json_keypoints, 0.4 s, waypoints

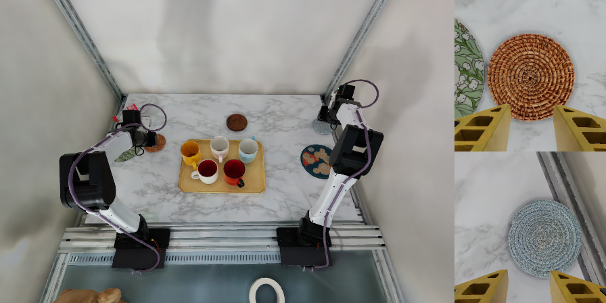R 513 -485 94, 50 -18 -85, -33 -94 1, 31. L 405 337 73, 51 4 -86, 8 -100 0, 30. Camera -109 -6 852, 50 -1 -86, -1 -100 1
{"right": {"points": [453.5, -463.1, 195.8, 521.7, -460.8, 93.9, 505.0, -508.6, 94.2]}, "left": {"points": [344.2, 332.5, 176.3, 406.8, 312.0, 72.8, 402.9, 362.4, 72.8]}}

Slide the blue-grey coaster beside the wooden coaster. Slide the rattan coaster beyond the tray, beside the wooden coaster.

{"right": {"points": [452.6, -472.6, 178.8, 519.0, -471.7, 75.7, 501.1, -518.9, 76.2]}, "left": {"points": [344.3, 332.5, 176.3, 406.8, 312.2, 72.8, 402.9, 362.2, 72.8]}}
